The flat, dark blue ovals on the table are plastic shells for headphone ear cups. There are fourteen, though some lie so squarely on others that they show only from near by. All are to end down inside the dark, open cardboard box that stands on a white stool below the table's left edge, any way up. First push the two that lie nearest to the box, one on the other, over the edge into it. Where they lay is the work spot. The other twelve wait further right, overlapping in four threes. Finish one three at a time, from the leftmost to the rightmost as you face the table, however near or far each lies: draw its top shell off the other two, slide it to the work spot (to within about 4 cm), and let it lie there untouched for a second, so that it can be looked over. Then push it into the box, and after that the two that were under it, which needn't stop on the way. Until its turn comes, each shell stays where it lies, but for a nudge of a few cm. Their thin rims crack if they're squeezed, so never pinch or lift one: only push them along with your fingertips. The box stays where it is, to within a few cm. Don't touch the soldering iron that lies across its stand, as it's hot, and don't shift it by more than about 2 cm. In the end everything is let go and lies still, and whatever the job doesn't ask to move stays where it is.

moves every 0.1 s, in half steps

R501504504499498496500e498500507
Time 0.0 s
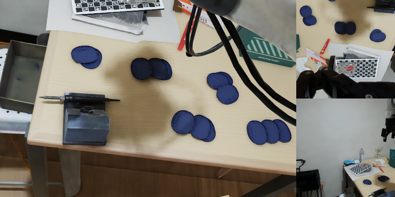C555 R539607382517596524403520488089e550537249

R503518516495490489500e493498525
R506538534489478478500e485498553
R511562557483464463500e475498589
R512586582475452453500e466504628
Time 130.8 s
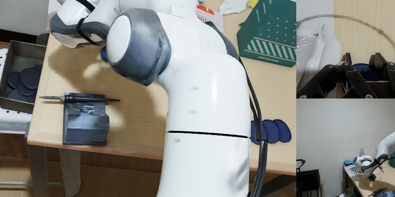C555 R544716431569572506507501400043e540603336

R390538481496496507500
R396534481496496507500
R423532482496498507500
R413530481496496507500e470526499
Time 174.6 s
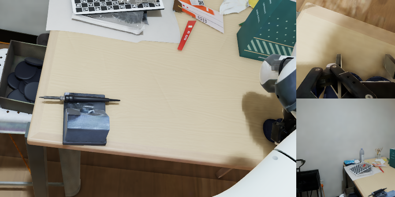C555 R672718359520582447406500465071e603594314

R512492511
R511492509
R513492509
R513492509
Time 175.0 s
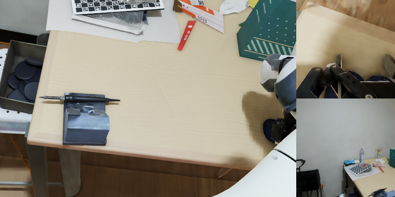C555 R673718360521582447407500464071e603595314

R511492507
R508494506
R505496503
hold
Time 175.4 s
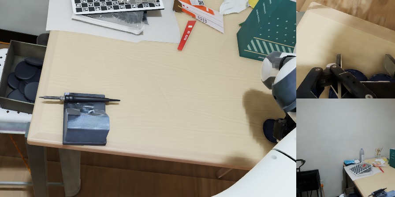C555 R674717361521582446407500464071e603596314

hold
hold
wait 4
R494506500500502500506
R487514500500502500506
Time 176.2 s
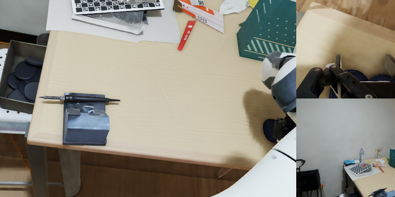C555 R674717361520582446407500464075e603597315

R488518514500498500505
R489520526500494500500
R494516542502486499500
R495516554502480499500
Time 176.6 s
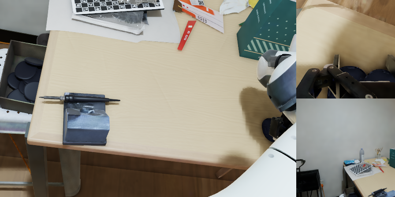C555 R672718364522582447408499461077e601598316

R497514566502468499500
R500518575502458499500
R498522584501450498500
R496526591499446496500
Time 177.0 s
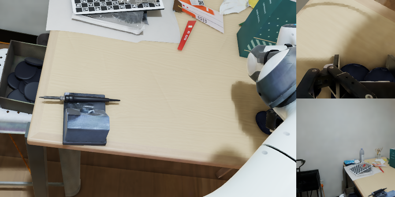C555 R671718373531581450416498445077e598599319

R487528594498444494500
R479532596498442494500
R467528596498442494500
R455522593499442496500
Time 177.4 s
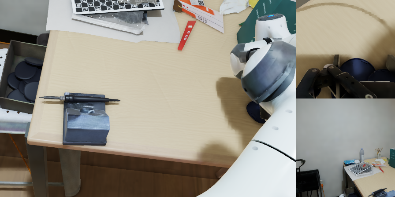C555 R668718386547578458434499425077e593601323

R440518583499444496500
R428520574499446496500
R417520563499448496500
R408516553499450496500
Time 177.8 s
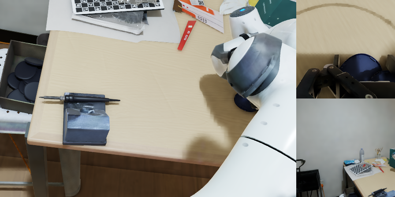C555 R660718399559574469454500411077e587600326

R399510545499454498500
R395510540501458502500
R393506535501462504500
R394508530502464506500
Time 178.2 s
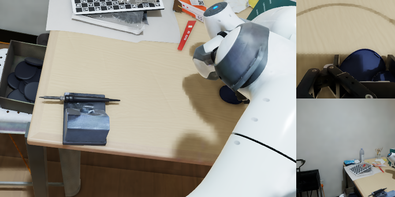C555 R647717407566573480472499404077e581597328

R392504524502466506500
R389502521502468506500
R386506516504470505500
R385510512504474505500
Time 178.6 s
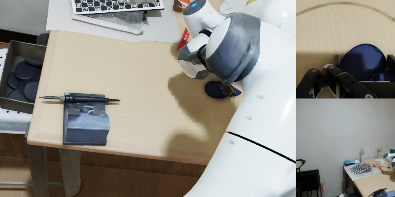C555 R634717412568572488485498401077e576593329

R383506506504476505500
R384510504504478507500
R383514500504480507500
R382516496506482506500
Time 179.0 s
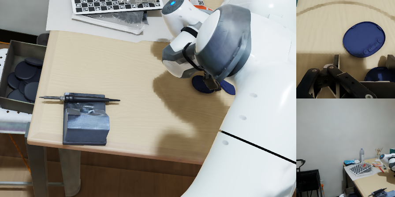C555 R620717415569573494495497400077e571590330

R379512493506484505500
R376516492506486506500
R375516488504486507500
R378520485504488505500
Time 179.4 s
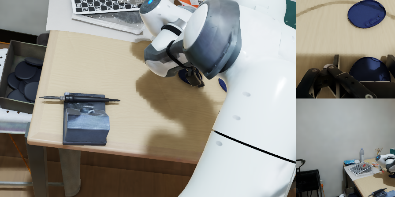C555 R605717417569573499501498400077e566588331

R380522482504488505500
R379526480502490506500e469488501
R361522477504490507500
R346522474502490508500e461482497
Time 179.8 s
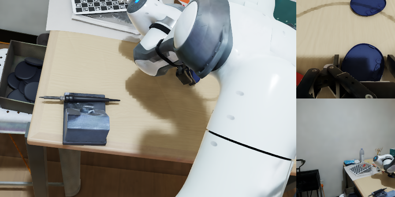C555 R596717417569572501503498400077e562588331

R354514473502490508500
R366518472502492506500
R367522467502492508500e472488498
R341522467503492510500e464488498
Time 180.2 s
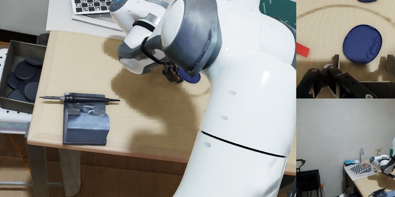C555 R588717418570571502505498400077e557587331

R350522466503492510500e470486497
R354524467503492510500
R337532466503492511500e466492500
R333534467503492511500e466494500
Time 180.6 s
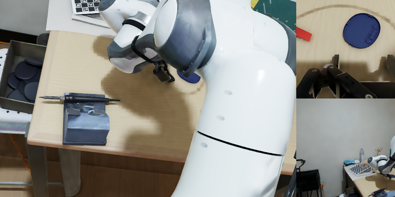C555 R580717417570571503507498400077e554587332

R348524467503492510500e468494499
R365526468503494510500
R379530468502494508500e471502502
R376534469502496508500e471508502
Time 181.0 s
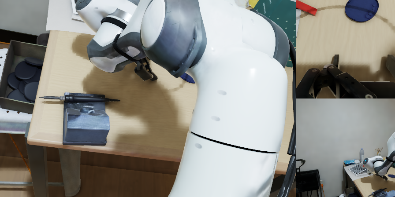C555 R565717416569572505509499400077e549587332

R374532470500496508500
R379536474500498508500
R383532479500500508500
R384538483500500508500
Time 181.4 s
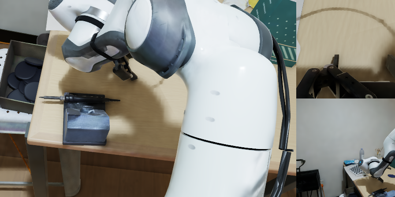C555 R549717414569572507512499401077e544588332

R384536489500500506500
R382540490500502506500
R381540488500502508500
R380540484500502508500
